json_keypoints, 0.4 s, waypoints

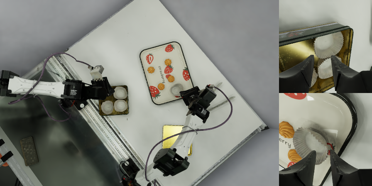R 510 -109 49, 34 37 -87, -6 -91 -41, 25. L 194 168 89, 54 1 -84, 71 -55 45, 26. Camera 268 -4 957, 5 7 -100, 78 -63 0
{"right": {"points": [469.6, -152.7, 152.7, 511.7, -88.2, 58.0, 508.8, -129.0, 39.5]}, "left": {"points": [128.7, 166.2, 189.8, 210.0, 155.0, 99.3, 177.6, 180.2, 78.7]}}

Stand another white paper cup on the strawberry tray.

{"right": {"points": [470.3, -156.2, 155.6, 512.5, -89.9, 62.0, 510.1, -131.2, 42.8]}, "left": {"points": [128.7, 166.2, 189.8, 210.1, 154.9, 99.4, 177.5, 180.2, 78.6]}}
